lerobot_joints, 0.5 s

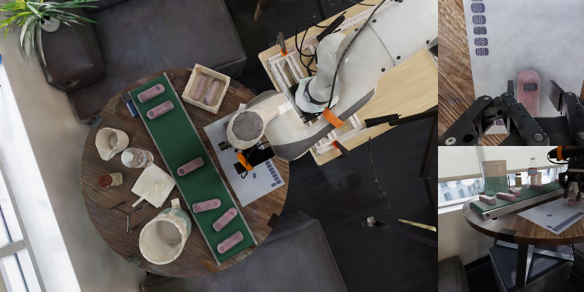R joints -1 -22 7 -145 2 124 95, 413 43 40, 0 0 -100, 100 1 0, 45. Camera 510 96 963, -3 -7 -100, -89 45 0
{"j1.pos": -0.6, "j2.pos": -21.7, "j3.pos": 6.6, "j4.pos": -145.0, "j5.pos": 2.1, "j6.pos": 123.7, "j7.pos": 94.7, "grip.pos": 53}

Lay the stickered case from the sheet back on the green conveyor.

{"j1.pos": -1.9, "j2.pos": -20.6, "j3.pos": 4.0, "j4.pos": -147.1, "j5.pos": 0.3, "j6.pos": 127.1, "j7.pos": 91.1, "grip.pos": 52}
